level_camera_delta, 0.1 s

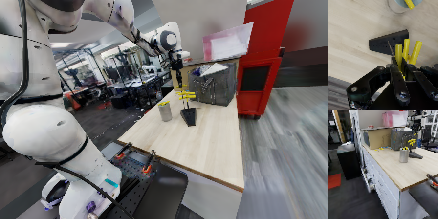R 71 214 687, 1 100 -2, 10 2 99, 13. Camera 503, -11 47 87, 98 22 0

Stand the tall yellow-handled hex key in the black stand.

R525514514504498501488
